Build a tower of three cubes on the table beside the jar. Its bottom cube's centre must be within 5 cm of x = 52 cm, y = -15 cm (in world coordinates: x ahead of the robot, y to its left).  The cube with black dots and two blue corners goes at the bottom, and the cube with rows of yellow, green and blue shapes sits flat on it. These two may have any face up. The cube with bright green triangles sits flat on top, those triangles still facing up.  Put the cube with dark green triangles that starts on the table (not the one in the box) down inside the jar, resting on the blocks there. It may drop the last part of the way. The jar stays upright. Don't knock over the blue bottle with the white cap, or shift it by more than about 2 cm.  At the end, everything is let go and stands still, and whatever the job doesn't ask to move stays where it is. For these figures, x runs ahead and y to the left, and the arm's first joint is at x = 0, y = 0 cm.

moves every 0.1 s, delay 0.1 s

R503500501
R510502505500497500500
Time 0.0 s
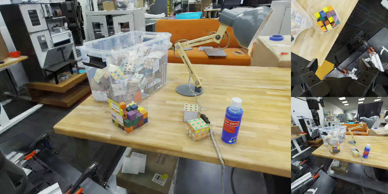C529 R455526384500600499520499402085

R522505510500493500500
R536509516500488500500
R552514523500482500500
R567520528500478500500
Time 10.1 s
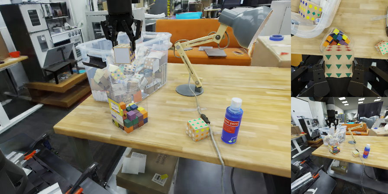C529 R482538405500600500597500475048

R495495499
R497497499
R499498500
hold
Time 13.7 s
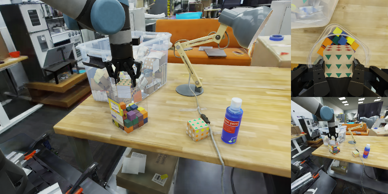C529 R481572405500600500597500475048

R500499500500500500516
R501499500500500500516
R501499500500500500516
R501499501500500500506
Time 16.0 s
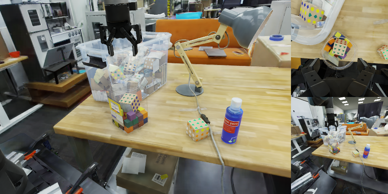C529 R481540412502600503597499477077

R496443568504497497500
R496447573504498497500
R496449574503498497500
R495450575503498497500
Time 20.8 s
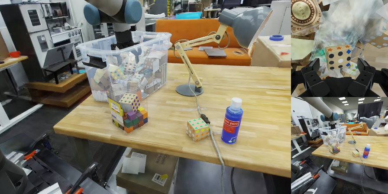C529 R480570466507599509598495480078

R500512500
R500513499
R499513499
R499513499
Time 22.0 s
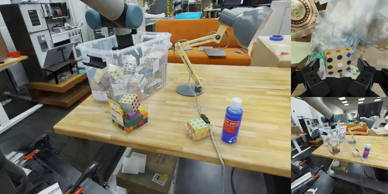C529 R481574467507599510598495480078

R498511498
R498511498
R499510498
R499510498
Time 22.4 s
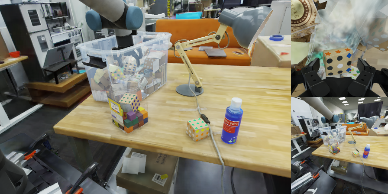C529 R481575467507599510598495480078

R499510498
R498510498
R498509498499500500460
R498508498499500500460
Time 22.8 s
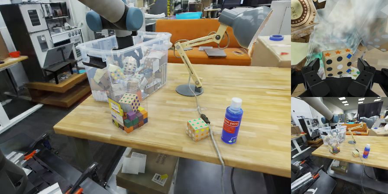C529 R481576467507599510598495480078

R498508498499500500460
R498507498
R498507498499500501460
R497505497499501501460
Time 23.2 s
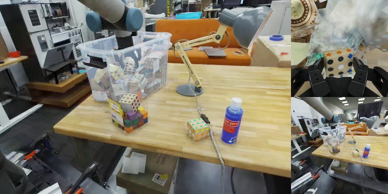C529 R481576468508599510598494480059

R495503494499501501460
R495503494499501501460
R495503494
R496503495
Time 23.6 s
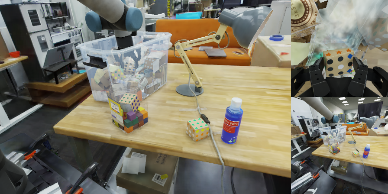C529 R481576467508599511598494480059

R497503496
R497503496
R497503496
R497503496
R497503496
R497503496
R497503496
R497503496
R497503496
R497503497
R498499495
R499495494
R500487491
R502481489
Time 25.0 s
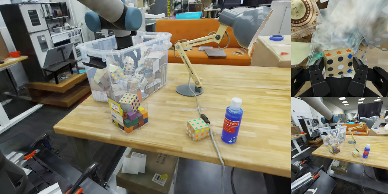C529 R480575467508599510598495479059

R503468488497503500490
R504457489495506500490
R503440491492513500490
R502425494490519499490
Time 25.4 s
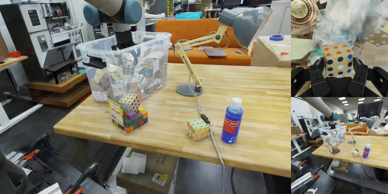C529 R481567464508599507597494477058

R502415494488524499490
R502409493486526499490
R501429494489521499490
R505431486489521499490
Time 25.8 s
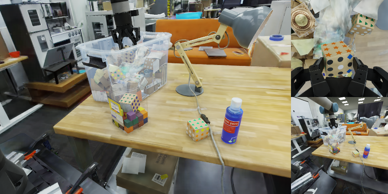C529 R482551463508600497592491461058

R508434479488522499490
R515435466487525499490
R521435455486527499490
R527439444485528499490
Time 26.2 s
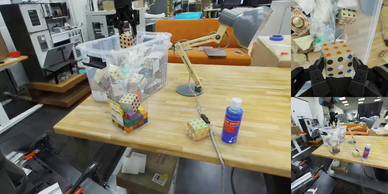C529 R484534459507599486583486446058

R532442436485528499490
R525456449488522499490
R523462453490519499490
R521466457491517499490
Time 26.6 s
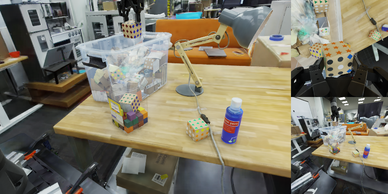C529 R491520444502596472568478430058

R516474468493513499490
R511481477495509500490
R506488486497505500490
R503494493
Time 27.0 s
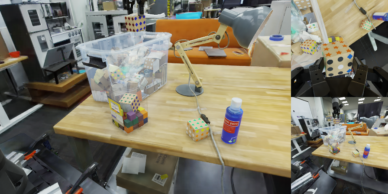C529 R494514437500594467560474425058

R501497496
R501499498
hold
hold
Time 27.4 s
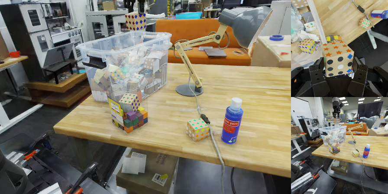C529 R494514436499594466560473424058

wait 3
R504508500
R515527497499502500490
R530557490498505500490
R544591480496508500490
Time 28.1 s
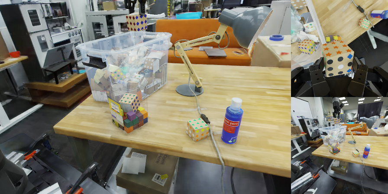C529 R496516435499594466559473424058

R555624466495511500490
R544605470495509500490
R544622456495511500490
R529591465496508500490
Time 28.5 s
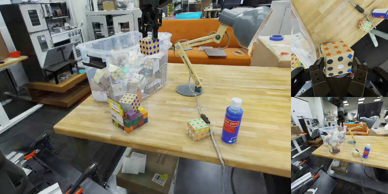C529 R509543428496593462553470421058

R528608451495510500490
R523621438494511500490
R517600447495509500490
R511606438495510501490
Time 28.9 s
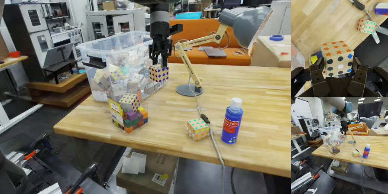C529 R515569417493591459546467418058

R503602435495509501490
R497594436495509501490
R494576446496507501490
R494552462497505501490
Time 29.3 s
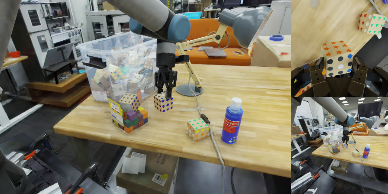C529 R516592402489589456540464416058

R495531477498503500490
R496517487
R497509493
R498505496
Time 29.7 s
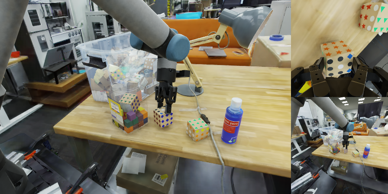C529 R516599397488589455538462416058

R498503498
R498502499
hold
hold
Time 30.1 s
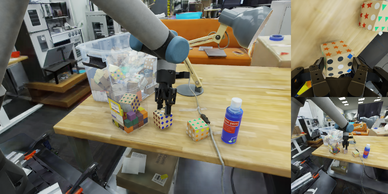C529 R515600396488588455538462416058

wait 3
R500500501
R500501500
R500502500
R500503500
R500504500
R500504500
R500504500
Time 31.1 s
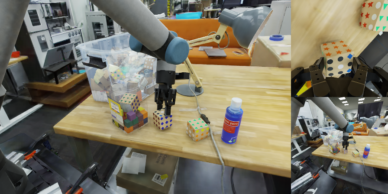C529 R515600396488588455538462415058

R500504500
R500505500
R500505500
R500505500
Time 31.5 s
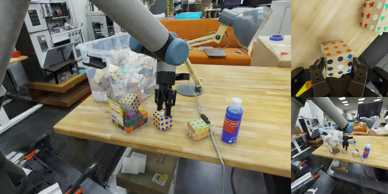C529 R515601396488588455538462415058

R500505500
R500505500
R500505500
R499505500
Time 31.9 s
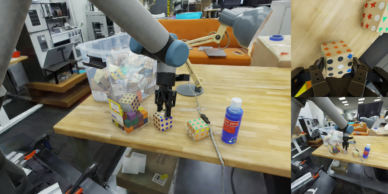C529 R515602396488588455538462415058

R499505500
R499505500
R500500500
hold
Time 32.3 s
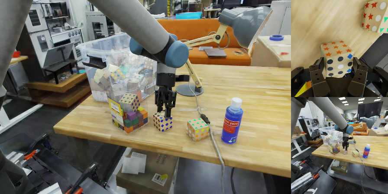C529 R515603396488588455538462416058

R500499500
R499498500
R500497500
R500496500
R501496500
R501496501
R501496501
R502496501
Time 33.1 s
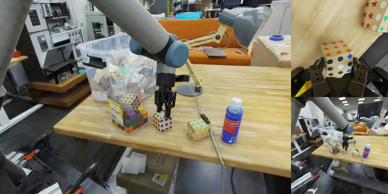C529 R515603396488588455538462416058

R502496501
R502496501500500499519
R502497501500500499519
R501498501500500499519
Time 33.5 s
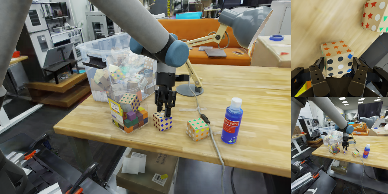C529 R515602396488588455538462416058

R501499500500500500519
R500500500500500500519
R500500500500500500507
hold
